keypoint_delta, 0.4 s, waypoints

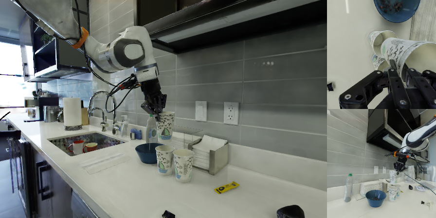R -19 93 665, 22 95 24, 64 -33 70, 10. Camera 348, 0 8 100, 100 0 0

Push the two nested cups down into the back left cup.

R504559504494503495500501502
